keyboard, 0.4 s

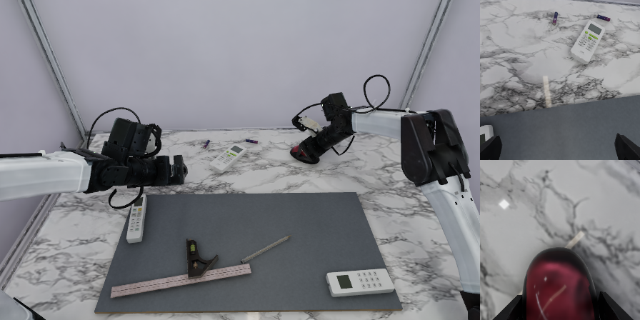R 205 634 778, -43 80 41, 70 2 71, 62. L -190 513 555, 26 67 70, 96 -22 -14, 94. Camera 656, -1 65 76, 100 1 0

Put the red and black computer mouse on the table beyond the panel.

R> f1 x40
